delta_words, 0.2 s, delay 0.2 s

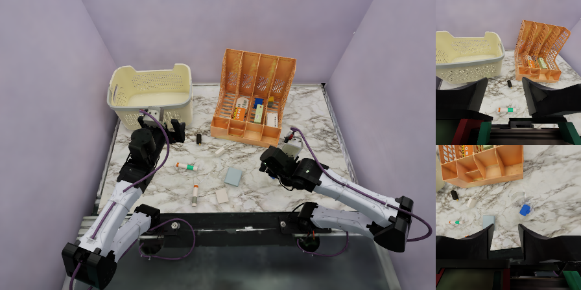R 204 788 368, 1 70 72, 94 24 -25, 58. L -170 662 480, 23 9 97, 97 -14 -22, 86. Camera 944, 0 86 50, 100 0 0

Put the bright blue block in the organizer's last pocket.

R right 26 down 43 away 6 tipnear 4 cw 20 tipright 9 close 1
